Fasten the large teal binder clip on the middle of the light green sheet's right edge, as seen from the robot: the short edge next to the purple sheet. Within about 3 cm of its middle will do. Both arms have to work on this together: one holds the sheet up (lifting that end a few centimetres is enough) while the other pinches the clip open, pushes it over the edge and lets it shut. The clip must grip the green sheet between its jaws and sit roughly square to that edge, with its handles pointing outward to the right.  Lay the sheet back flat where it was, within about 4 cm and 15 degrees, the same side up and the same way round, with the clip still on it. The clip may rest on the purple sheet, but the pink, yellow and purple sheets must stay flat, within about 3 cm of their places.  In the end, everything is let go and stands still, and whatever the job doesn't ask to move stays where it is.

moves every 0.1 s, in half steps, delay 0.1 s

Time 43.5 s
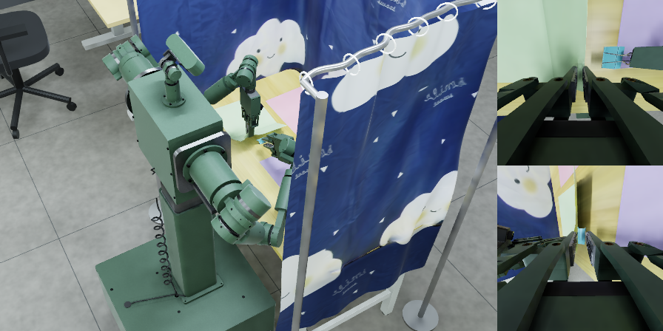C547 R517923677461554575524584452017e520900547 L501927690500600500546500411008e450892686

R524502539e530468531
R516500521e519480520
R507500508e507490508
hold
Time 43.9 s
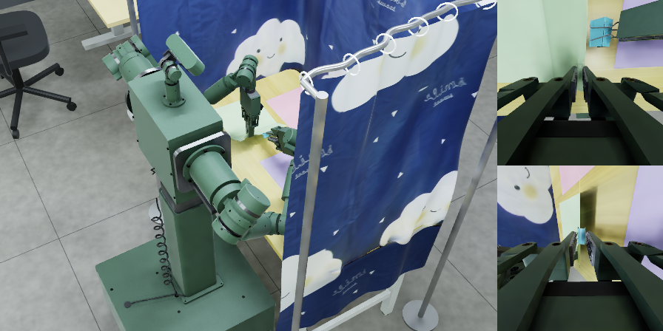C547 R521923684462555574525583451017e526894553 L501927690500600500546500411008e450892686

hold
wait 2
R498498503
R496496507
R497498505
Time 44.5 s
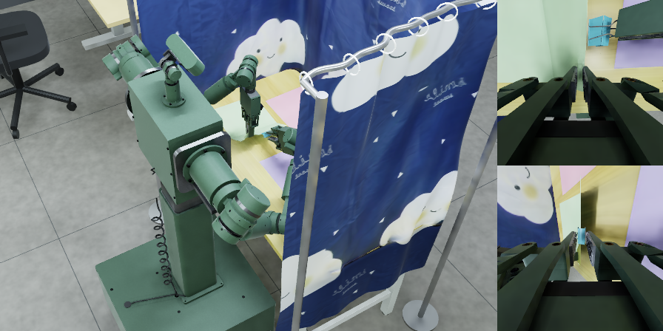C547 R520923685462555574525583451017e526894553 L501927690500600500546500411008e450892686

R497502505
R497504505
R497504505 Le499502518
R497504505 Le500502521
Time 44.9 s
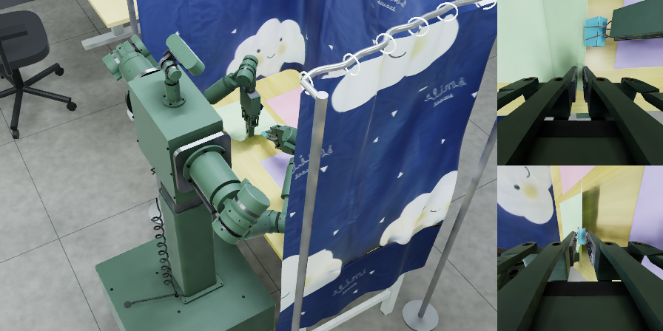C547 R520923686462555574525583451017e525893554 L501927689500600500546500411008e450892686

R497504505
R498504503
R498502503
R498502503
